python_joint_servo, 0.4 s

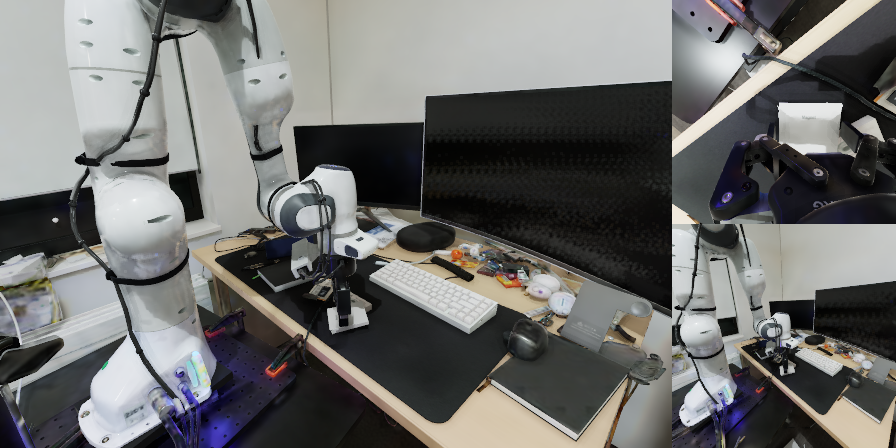R joints -20 4 -7 -164 -1 169 22, 312 -158 28, -1 1 -100, 75 66 0, 88. Camera -225 -551 489, 76 56 -33, 58 -81 -4
arm.servo_j([-0.344, 0.073, -0.125, -2.866, -0.024, 2.952, 0.380])
arm.gripper.move(0.088)

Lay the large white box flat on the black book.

arm.servo_j([-0.339, 0.072, -0.125, -2.870, -0.028, 2.961, 0.397])
